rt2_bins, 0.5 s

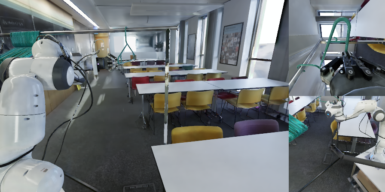R 643 279 646, 73 -68 1, 0 -1 -100, 8. Camera -24 -522 734, 70 65 -29, 67 -74 -2

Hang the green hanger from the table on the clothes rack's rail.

0 128 128 128 128 128 128 255
